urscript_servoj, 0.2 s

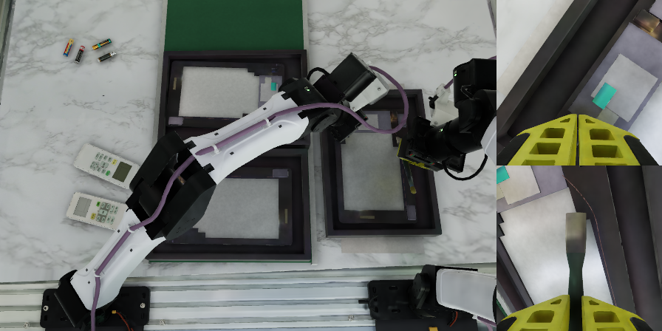R joints -4 82 56 -60 -16 13, 252 -283 89, 10 26 -96, -32 -91 -28, 8. L joints -53 142 122 -36 1 4, 362 -192 44, 31 -46 -83, -85 -53 -3, 0. Camera -1 -2 856, 30 2 -95, -2 -100 -3
servoj([-0.0779, 1.4294, 0.9845, -1.0488, -0.2786, 0.2344]) # right
rq_move(233) # right
servoj([-0.9193, 2.4845, 2.1213, -0.6208, 0.0183, 0.0761]) # left
rq_move(255) # left

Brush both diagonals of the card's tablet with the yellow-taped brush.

servoj([-0.0649, 1.4293, 0.9947, -1.0230, -0.2870, 0.2667]) # right
rq_move(255) # right
servoj([-0.9097, 2.4724, 2.1294, -0.6402, 0.0513, 0.1044]) # left
